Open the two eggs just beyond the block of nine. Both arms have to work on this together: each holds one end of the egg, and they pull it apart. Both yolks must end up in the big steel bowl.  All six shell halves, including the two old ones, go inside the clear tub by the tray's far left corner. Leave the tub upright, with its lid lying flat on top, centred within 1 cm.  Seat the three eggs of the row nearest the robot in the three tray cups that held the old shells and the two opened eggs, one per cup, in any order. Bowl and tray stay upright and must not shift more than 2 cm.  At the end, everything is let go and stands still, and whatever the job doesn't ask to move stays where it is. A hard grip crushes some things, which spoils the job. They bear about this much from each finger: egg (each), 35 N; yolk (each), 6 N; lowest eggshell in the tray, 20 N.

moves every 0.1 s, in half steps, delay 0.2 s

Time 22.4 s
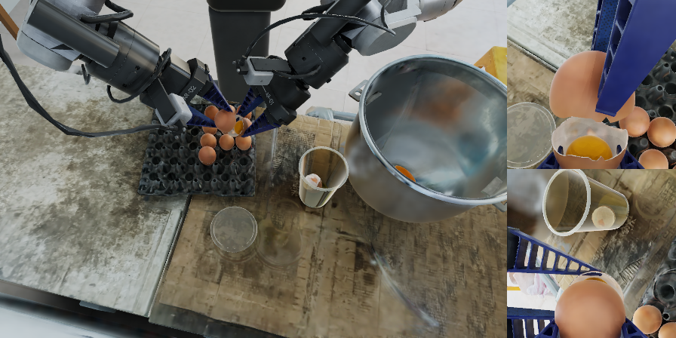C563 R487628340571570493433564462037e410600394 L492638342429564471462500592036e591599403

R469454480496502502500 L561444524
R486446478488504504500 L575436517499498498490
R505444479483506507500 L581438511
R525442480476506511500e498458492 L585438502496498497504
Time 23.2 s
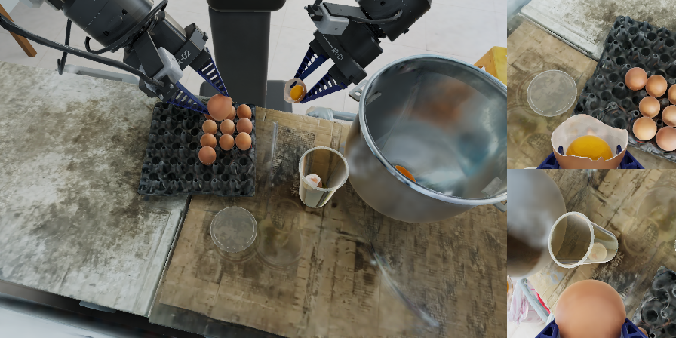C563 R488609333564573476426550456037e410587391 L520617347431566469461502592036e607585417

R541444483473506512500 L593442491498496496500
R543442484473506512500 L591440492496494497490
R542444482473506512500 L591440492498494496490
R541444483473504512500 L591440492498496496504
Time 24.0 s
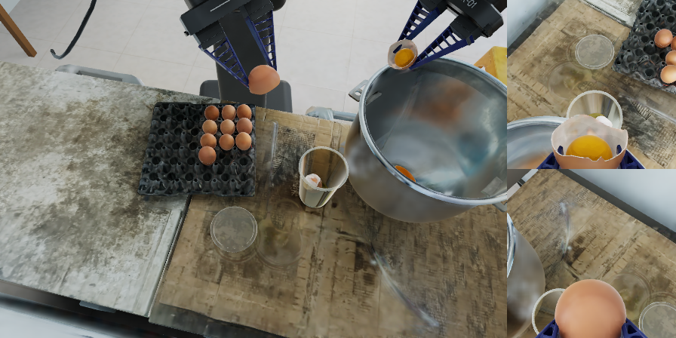C563 R505585325547567443415516449037e424570386 L558594344437569465457507590036e611571425

R515476490489504506500 L538470495
R504490491495502503500 L519486497500500500490
R500500496 L504494498
R498502496 L498498501498500501504
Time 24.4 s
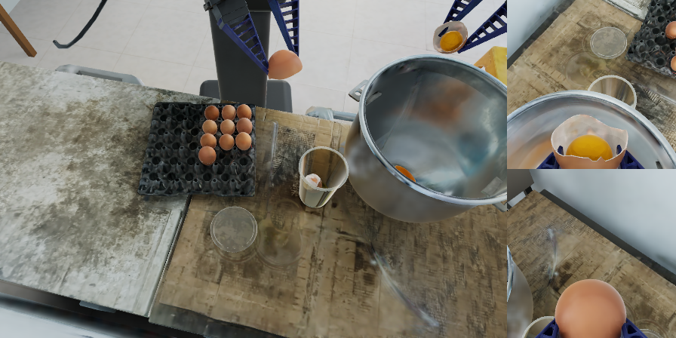C563 R510578323542562434414506450037e430565386 L569586343438569463455508589036e610568424

R498502496
R498502496 L498500501500500500490
R498502496
L498498501500500500504
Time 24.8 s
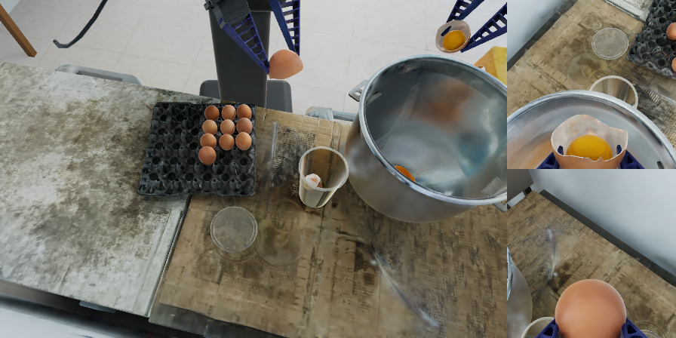C563 R510578323542562434414505450037e431564386 L569586343438569462455508589036e610568424

L500500500
L500500500500500500490
hold
L502524490502498499504e500506496
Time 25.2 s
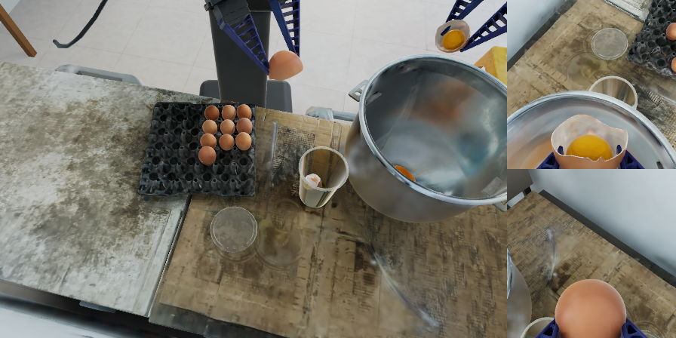C563 R510578323542562434414505450037e431564386 L569585343438569462455508589036e610569424

L510586468508492494500e499526489
L518672449518486486490e498550483
L522740456523484483490e496570484
L521780484524486481504e498584492
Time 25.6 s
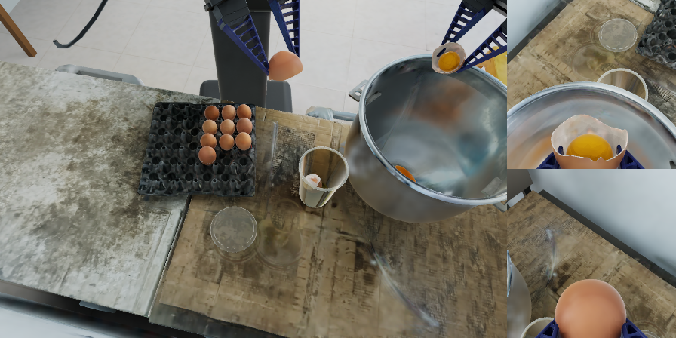C563 R510578323542562434414505450037e431564386 L571597338443572462451507587036e610572423

L517786518523492479500e496588502
L505758547519498481490e495582507
L496702556515502485490e495566512
L492624545510504493504e497542511
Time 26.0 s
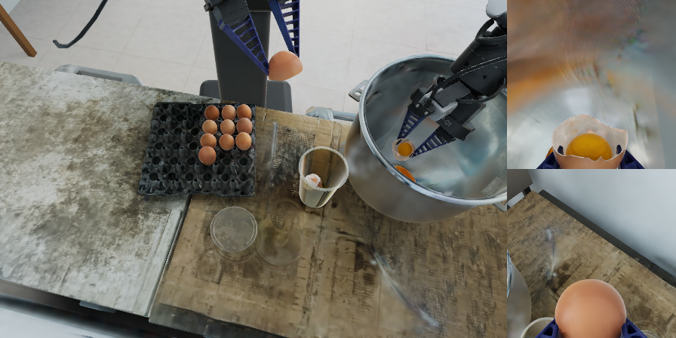C563 R510578323542562434414505450037e431564386 L575659337459586469444503583036e609589421

L495548521e498516505
L500508504500500500490
hold
L501502502500500500504
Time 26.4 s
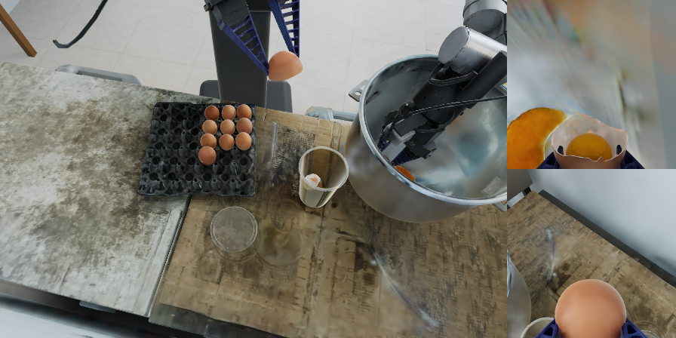C563 R510578323542562434414505450037e431564386 L574674342461588474446501584036e608596423

hold
L501500502500500500490
L505510509503504494490e497498495
L520534528512514476504e490494481
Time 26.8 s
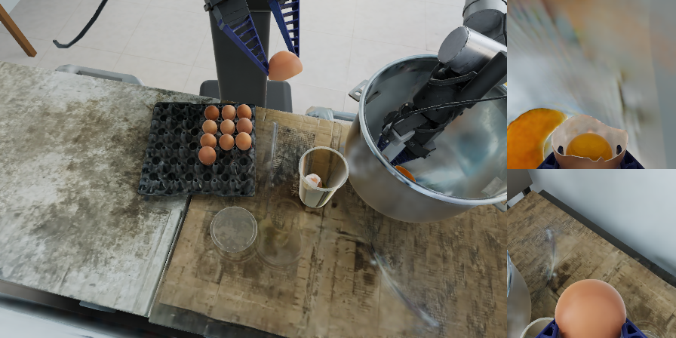C563 R510578323542562434414505450037e431564386 L574674342461588474446501584036e608596422

L542552545524526455500e479490461
L568548550528532442490e474484451
L592526537524528435490e472478452
L594502522518522440504e477478460
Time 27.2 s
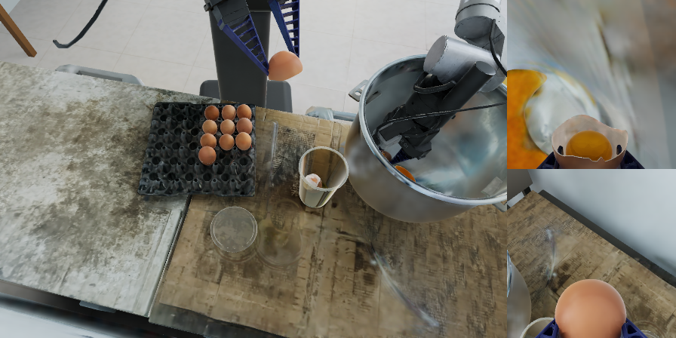C563 R510578323542562434414505450037e431564386 L582682350481598489458502591036e606594418

L561492508511516462500e484484474
L523494501503506485490e492494489
L505498497
L499500498500500500504
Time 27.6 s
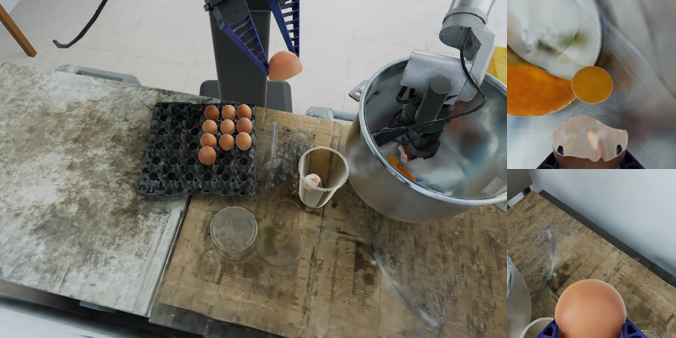C563 R510578323542562434414505450037e431564386 L598684354515599500472504596036e602591411

hold
L500500500500500500490
hold
L500500500500500500504
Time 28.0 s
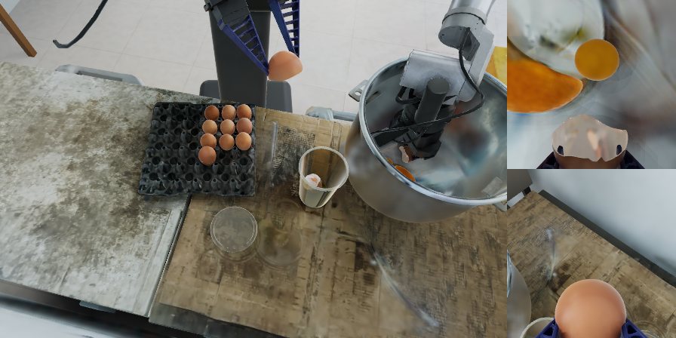C563 R510578323542562434414505450037e431565386 L598684354516599500472504596036e602590411

R512524496504502500500e510508497
R541594487515502503500e534530491 L500500500500500500490
R574684485527502508500e564560488
R588754496532502513500e587584492 L500500500500500500504
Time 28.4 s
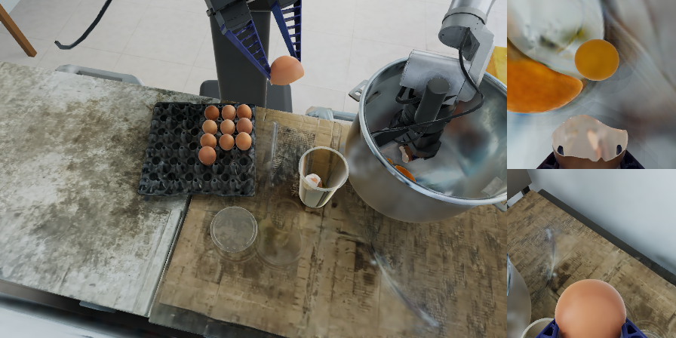C563 R512582322542564435413506451037e433567386 L598684354516599500472504596036e602590411

R586786517530502518500e595596504
R572784541525500521500e598594518 L500500500500500500490
R555746557518498520500e586584529
R536688554508498516500e568566529 L500500500500500500504
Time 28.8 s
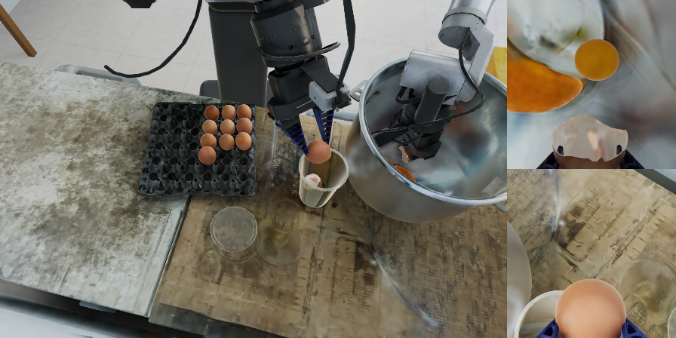C563 R533641324533580451412507452037e452584386 L598684354516599500472504596036e602590411

R519610535503498510500e541540521
R505542513e516516509 L500500500500500500490
R501506502
L500500500500500500504
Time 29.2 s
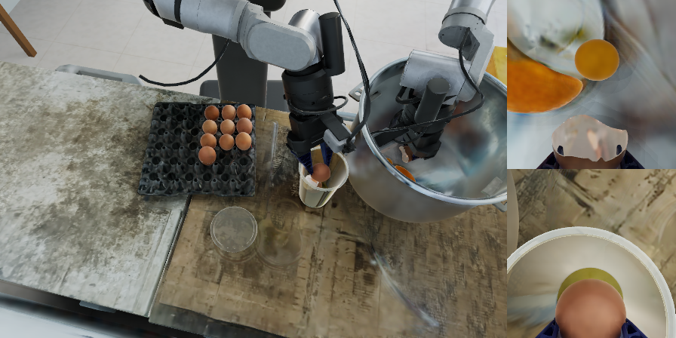C563 R537667332527585454413502451037e462595390 L598683354516599500472504596036e602590411

hold
L500500500500500500490
hold
R503500501502500499514 L500500500500500500504
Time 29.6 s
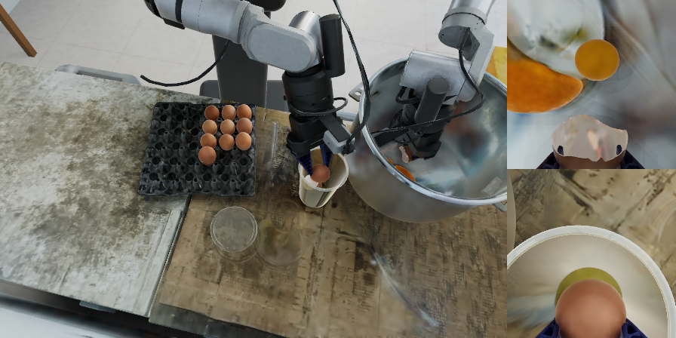C563 R537667332527585454413502451037e463595390 L598683354516599500472504596036e602590411

hold
L500500500500500500490
R501500502500500500492
R500500500500500500491 L500500500500500500504
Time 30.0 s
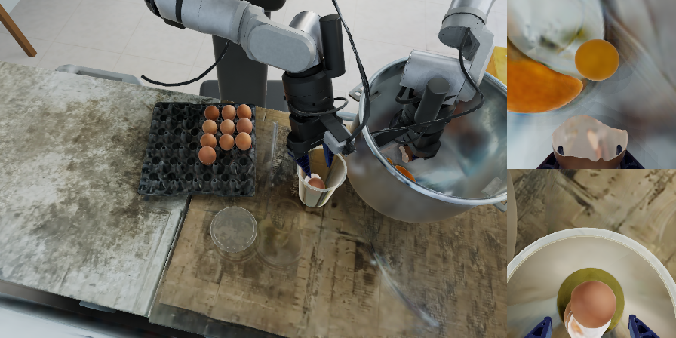C563 R537667332527585455413502451050e463595390 L598683354516599500472504596036e602590411

R500500500500500500495
L500500500500500500490
hold
L500500500500500500504
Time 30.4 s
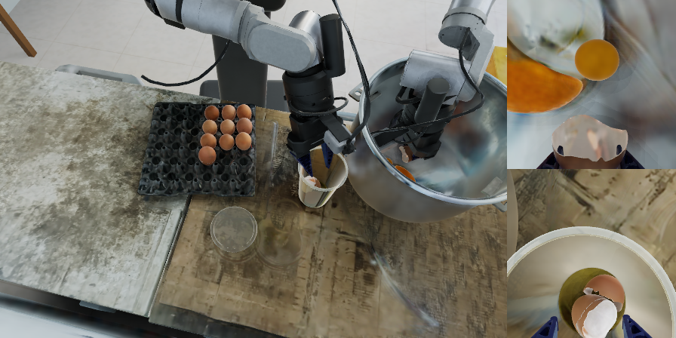C563 R538667332527585455413502451042e463595390 L598683354516599500472504596036e602590411

R498490496 L497484495499500503500
R496480493 L495468491496498505490
R492458484498502496500 L492434477489494508490
R488442482497502495500 L485410472485492515504
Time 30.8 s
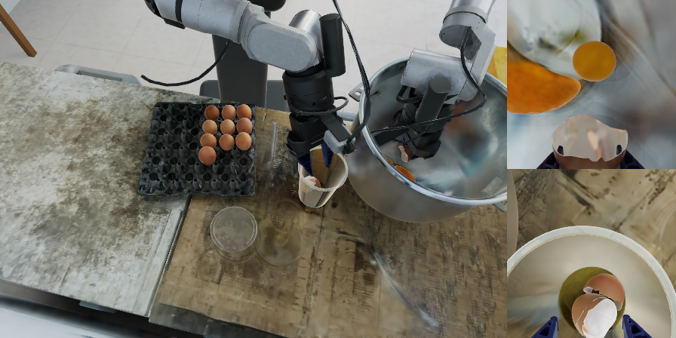C563 R537665331527585455413502452042e461593389 L597681353514599499472505596036e603588412

R478434485497500495500 L484392466482492517500
R471432493499500494500 L484390466482492517490
R450432504e427458478 L481390465481492515490
R434432517499496498500e411456482 L480392467481492515504
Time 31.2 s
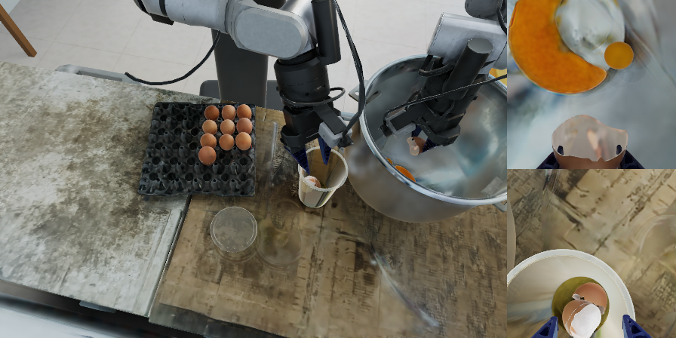C563 R533655328529584454412504453042e455589387 L594664349504599491466510593036e606581415

R422436524498494501500 L463400474482496512500
R422436528502494499500 L449406477482498509490
R420438529 L430414483483500507490
R421438526499496498500 L423418487481500503504
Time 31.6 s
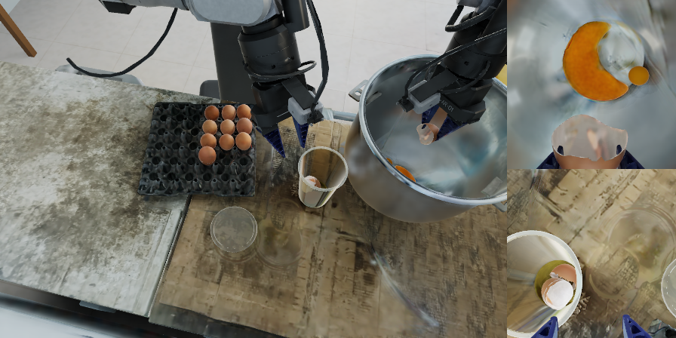C563 R516639332531584455413506451042e436581385 L586641342494597477459519589036e608572419

R422438528501494497505 L415422489480504501500
R419438527502494499505 L415422489482504501490
R420438525500496500505 L413424494483504502490
R420438525 L410426501482504501504
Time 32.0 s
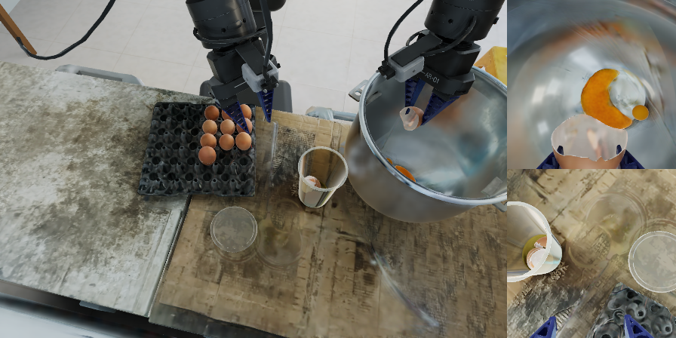C563 R498626337533584457415507448046e418575388 L570625340493593465458529586036e607568418

R419438523500496500500 L412428513483502498500
R419438523 L410430523483502498490
R419438523500498500500 L411430525482502496490
R420440525500496500500 L410430528483502493504
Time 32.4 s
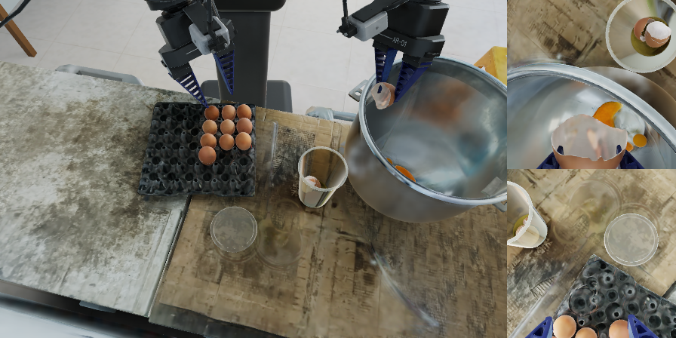C563 R481614343534584458416508447048e403568395 L552610343493588454458539582036e602564412

R421442522499496498500 L412432527484502495500
R423444521501498497500 L417436526484502495490e449450473
R444460514500498500505 L442454520487502498490e462450489
R464472505500500500505 L464470513492502498504
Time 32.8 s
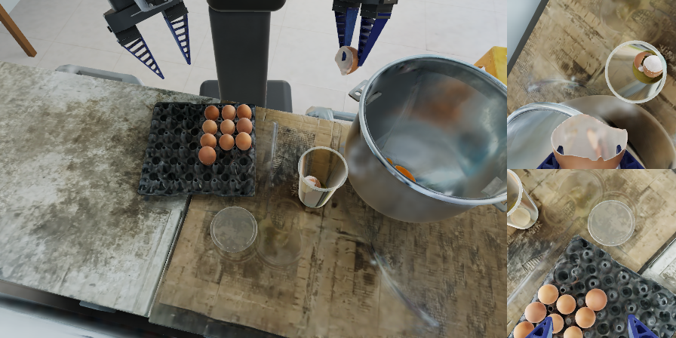C563 R467603347536584460418509444048e393564403 L536598348495584445459548578036e594559406

R484488504 L482488505
R493494499 L494496501499500498490
Le501490506
L500498500500500500504e501490506
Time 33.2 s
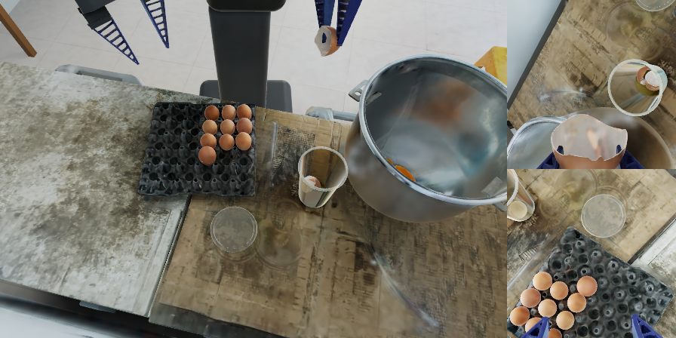C563 R460598349536584461418509444052e389562408 L530593350496581442461553575036e589553404

hold
L501498497498500501490
hold
L500500500500500500504
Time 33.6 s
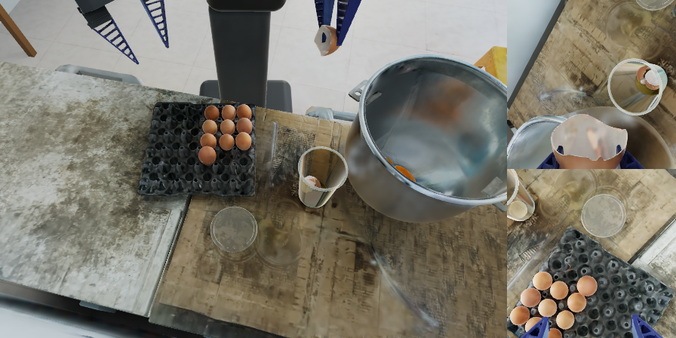C563 R460598349536584460418509444052e389562408 L529593350496581441461553575036e589552405

hold
L500500500500500500490
hold
L497508495503500501504e498504496
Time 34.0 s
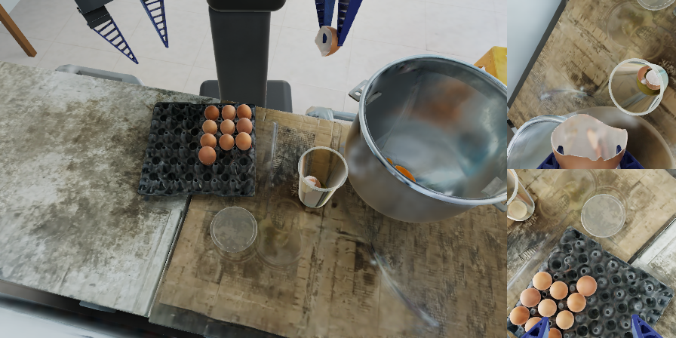C563 R460598349536584460418509444052e389562408 L529593350496581441461553575036e589553405

L493530474508498502500e492518484
L490568451516496505490e482540467
L494608433523492506490e476562459
L502644427527488504504e471578454
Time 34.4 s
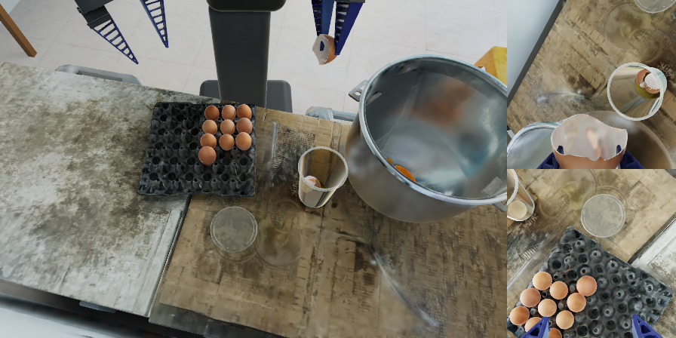C563 R460598349536584460418509444052e389562408 L528597346495583444460550577036e588556402

L513676432529486503500e468594458
L527702445530484497490e468604465
L540712465528484494490e466606475
L546704489527488490504e471602488
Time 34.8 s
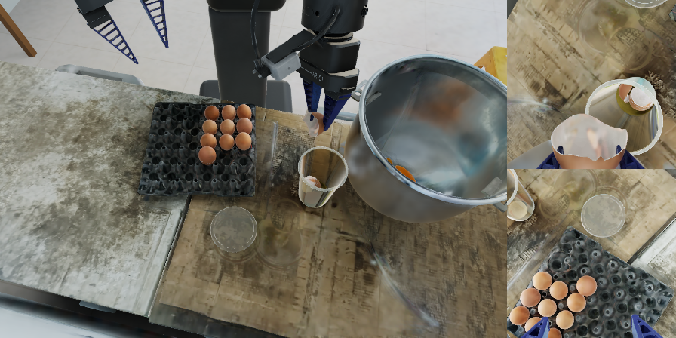C563 R460598349536584460418509444052e389562408 L529627331497591459453535581036e582571394

L549682508524490489500e473590496
L539642518518494491500e480568501
L526586515511496494500e488542504
L511534508e496518502
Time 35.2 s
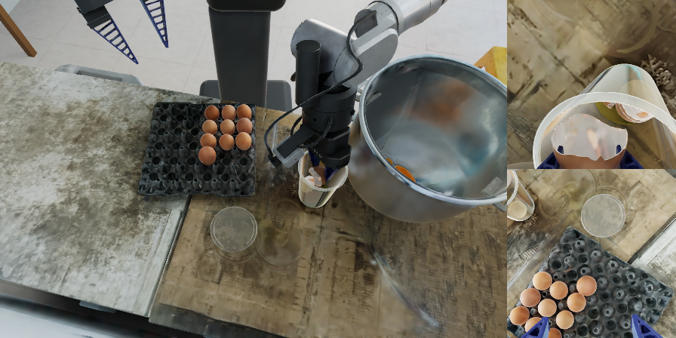C563 R460598349536584460418509444052e389562408 L538669329507597476449524583036e575591391

L501508502
hold
hold
hold
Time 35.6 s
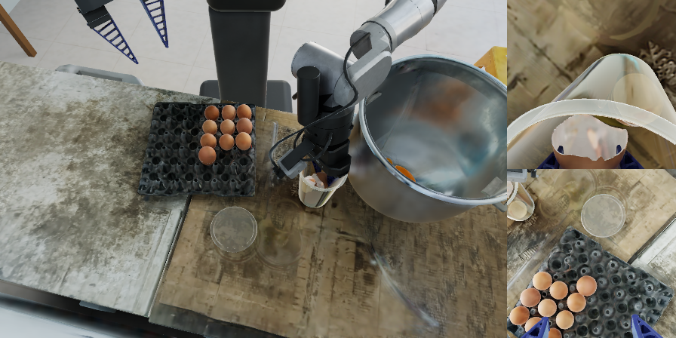C563 R460598349536584460418509444052e389562408 L540673330508597478448523583036e574594391

hold
hold
L501502502500500500514
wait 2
L500500500500500500496
hold
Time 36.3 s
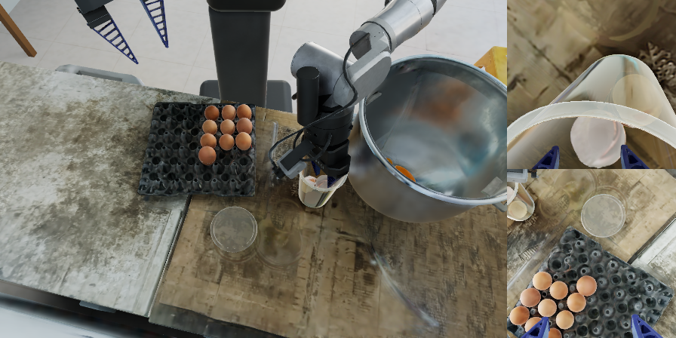C563 R460598349536584460418509444052e389562408 L540673330508597478448523583041e574595391

hold
hold
hold
hold
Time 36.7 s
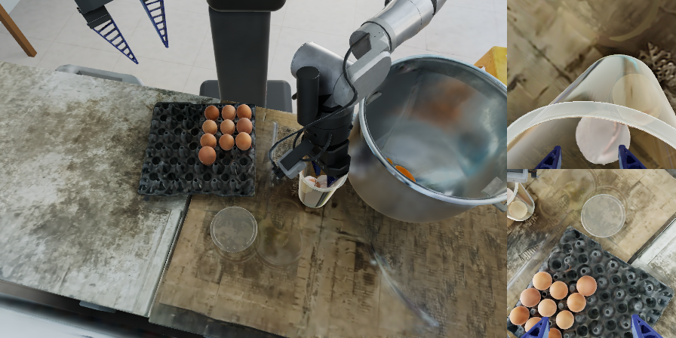C563 R460598349536584460418509444052e389562408 L540673330508597478448523583038e574594391

L497488499
L494476497498500501500
L485448490493502504500
L480428488491502505500
L474416489490504507500
L471414493490506507500
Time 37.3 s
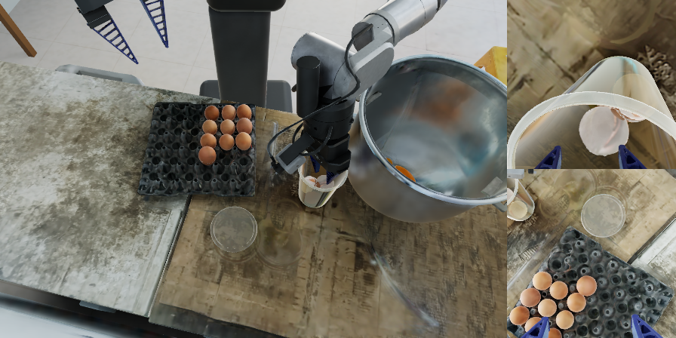C563 R460598349536584460418509444052e389562408 L538667329506597476448523582038e575592391

L458416498492508511500
L443420503494510514500
L433422506494514519500
L427424507495516521500
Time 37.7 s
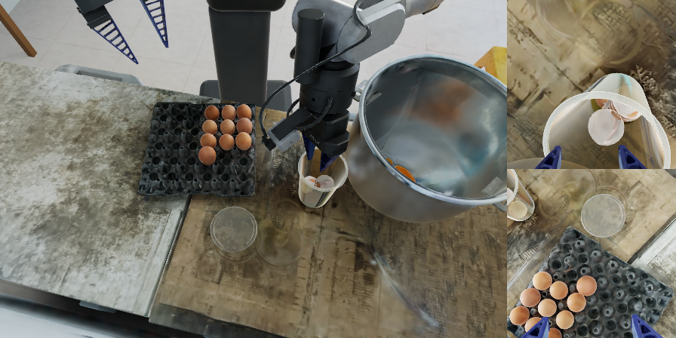C563 R460598349536584460418509444052e389562408 L530651329498596471450524583038e577585391

L433426511496514522500
L440426514497514524500
L473430526496512527506
L499432537495508530506
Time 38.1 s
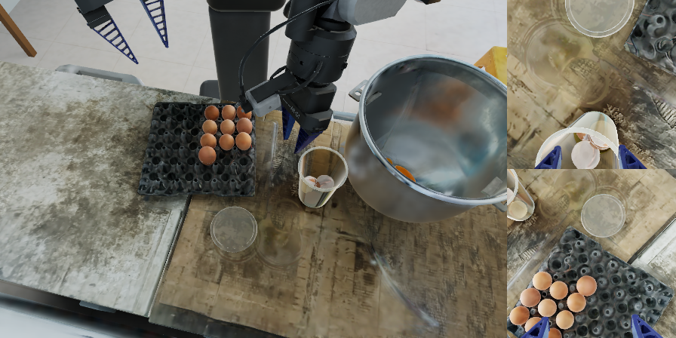C563 R460598349536584460418509444052e389562408 L516636332479593471456518588038e578581392

L523438547496506531508
L528438553496508534506
L536440554493506533508
L534442555495506532506
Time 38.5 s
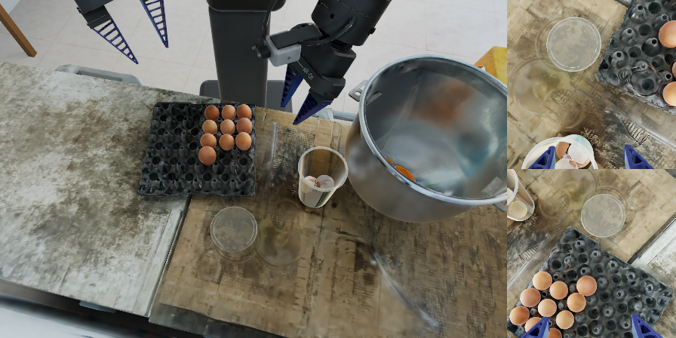C563 R460598349536584460418509444052e389562408 L516622340456585471458509590047e591580400

L533444553496506531507
L532446547496504531505
L525462534498502522500
L519478522498500513500
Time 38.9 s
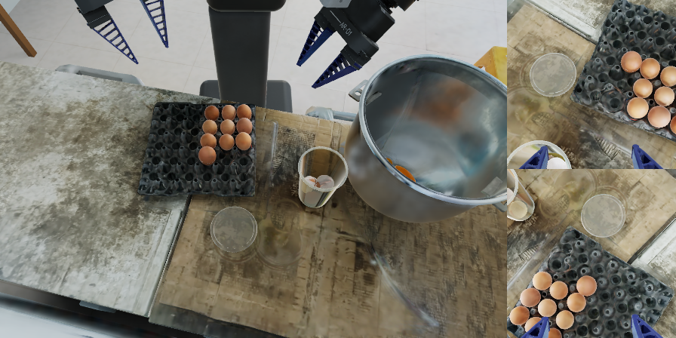C563 R460598349536584460418509444052e389562408 L522609352435570471461502592056e607579416

L507490510498502505500
L504498503
hold
hold
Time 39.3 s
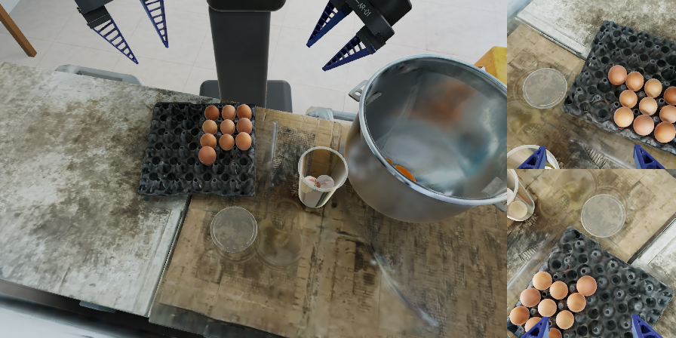C563 R460598349536584460418509444052e389562408 L525605356429565471462500592057e611578424

hold
R503520494501500502500e503508494
R508570477504500507500e512526480
R519638467508496511500e523552463
R526694472513492516500e531576456
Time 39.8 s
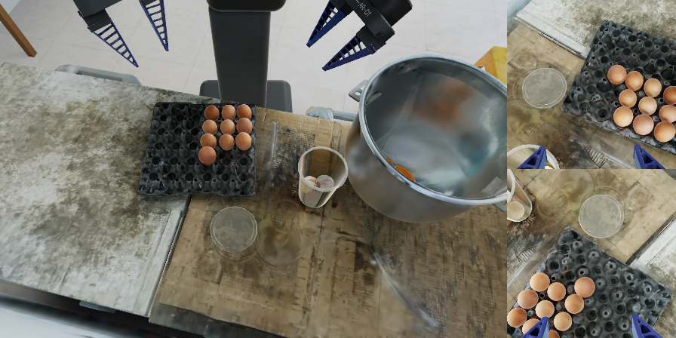C563 R460601347535585460418508444052e390564406 L525605356429565471462500592057e611578424

R530726493515488519500e539590459
R535730520514482518500e539596468
R538708541510480515500e537592480
R533664548508482511500e531576490
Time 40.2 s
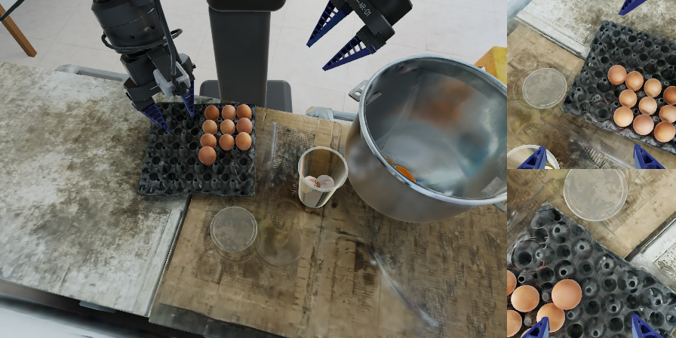C563 R467647343526592470422502437052e397580398 L525605356429565471462500593057e611578424

R523600540506486506500e519548497
R509538518501494502500e507518501
R504506503
hold
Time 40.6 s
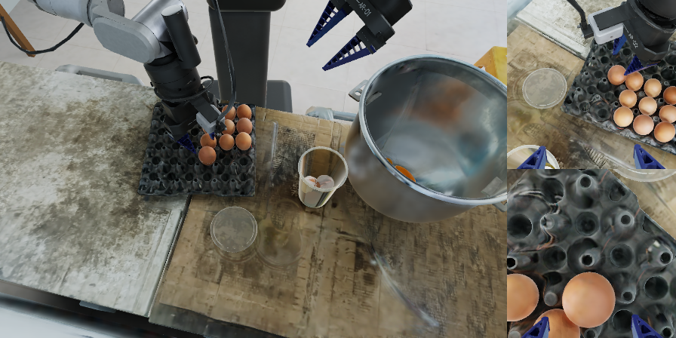C563 R471669350524594475428500430052e402592396 L525605356429565471462500593057e611578424

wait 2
R501512502
R500522500
R499530503
R498528501
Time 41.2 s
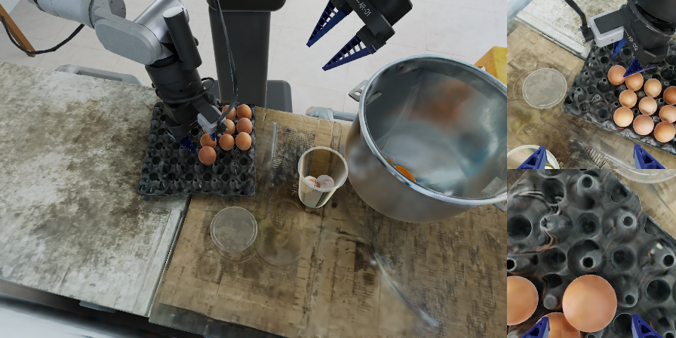C563 R472672350524594475429500430052e402593397 L525605356429565471462500593057e611578424

R498528501
R500528500
R501524502
R501518502
